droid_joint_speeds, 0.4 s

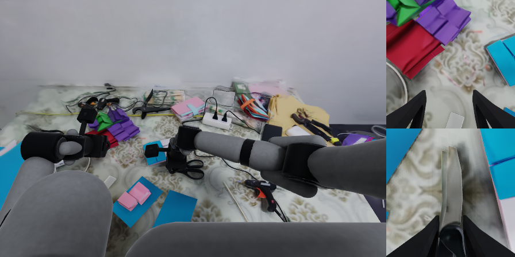R joints -32 -2 -65 -71 -17 50 -51, 457 135 24, -2 26 -96, 100 3 -1, 25. L joints 22 41 31 -133 36 68 -12, 473 370 142, 65 -5 -76, -8 -100 0, 50. Torso joints 667. Base. Camera 63 60 644, 70 0 -72, 0 -100 1

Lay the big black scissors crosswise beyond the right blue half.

[0.04, -0.05, 0.00, 0.08, -0.03, 0.00, 0.02, 1.00, 0.00, 0.00, 0.00, 0.00, 0.00, 0.00, 0.00, 0.42, 0.000, 0.000, 0.000, 0.000]
